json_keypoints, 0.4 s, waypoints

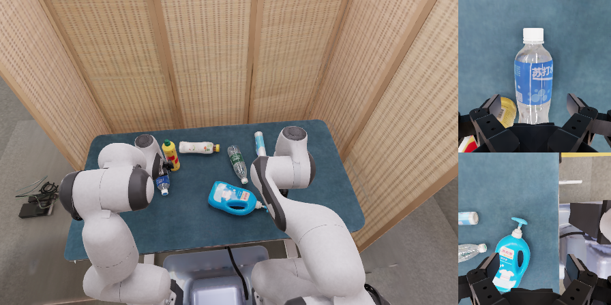R 327 -253 312, -3 -1 -100, -100 0 3, 85. L 536 271 94, 15 3 -99, -26 97 -1, 85. Camera -158 -45 1252, 57 -2 -82, -3 -100 1
{"right": {"points": [330.0, -252.3, 432.4, 379.4, -253.4, 311.1, 274.4, -253.3, 313.8]}, "left": {"points": [518.6, 266.5, 212.7, 522.4, 321.2, 93.8, 549.7, 219.9, 94.4]}}

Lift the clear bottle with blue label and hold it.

{"left": {"points": [521.1, 268.9, 207.2, 525.7, 322.5, 87.9, 552.4, 221.1, 89.4]}}
